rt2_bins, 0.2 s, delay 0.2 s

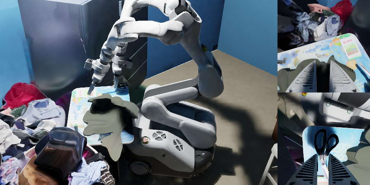R 398 -41 60, 15 4 -99, -29 96 -1, 34. L 502 196 159, 41 -3 -91, -8 -100 0, 42. Base. Camera -22 1771 1263, 11 -82 -56, -99 -14 0

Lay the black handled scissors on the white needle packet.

0 151 134 128 127 126 113 190 128 128 128 128 128 128 166 128 128 128
